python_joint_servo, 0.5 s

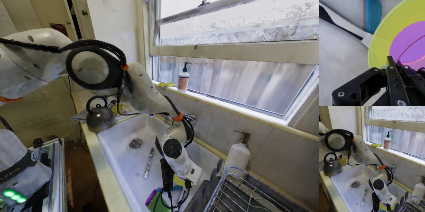R joints -14 65 -12 -93 93 168 -72, 571 -325 -121, 37 -8 -93, 56 81 16, 4. Camera 239 -460 499, 58 67 -46, 76 -65 1
arm.servo_j([-0.239, 1.132, -0.205, -1.615, 1.629, 2.931, -1.253])
arm.gripper.move(0.004)

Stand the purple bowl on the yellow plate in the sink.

arm.servo_j([-0.241, 1.123, -0.202, -1.630, 1.644, 2.935, -1.277])
arm.gripper.move(0.000)
